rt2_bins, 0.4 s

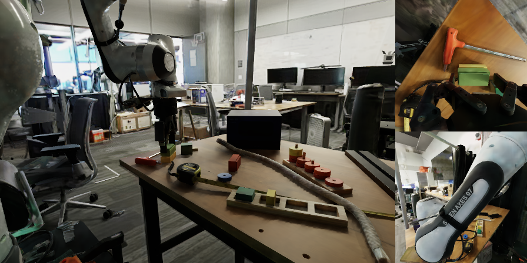R 475 337 36, 0 0 -100, 78 62 0, 79. Camera 61 -304 257, 63 75 -21, 76 -65 -3

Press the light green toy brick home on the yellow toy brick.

0 128 128 113 128 128 128 5
